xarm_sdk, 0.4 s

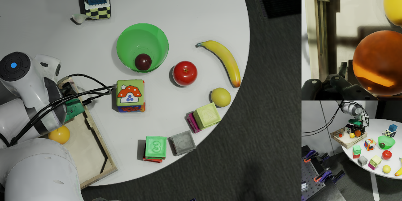R 707 114 30, 0 -1 -100, -6 100 -1, 83. Camera 348 -27 1070, 24 -11 -96, -42 -91 0
arm.set_servo_cartesian([707.1, 114.4, 29.7, -179.7, 0.2, -176.5])
arm.set_gripper_position(803)

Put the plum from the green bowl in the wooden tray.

arm.set_servo_cartesian([704.3, 114.1, 31.0, -179.6, -0.2, -176.4])
arm.set_gripper_position(811)
